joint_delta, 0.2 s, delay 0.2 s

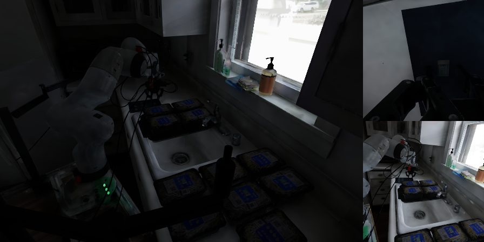R joints 29 51 14 -72 -14 122 -16, 585 467 28, 0 0 -100, -88 48 0, 37. Camera -92 -675 673, 54 66 -53, 78 -63 0

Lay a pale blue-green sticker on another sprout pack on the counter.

R502512499503497510498501
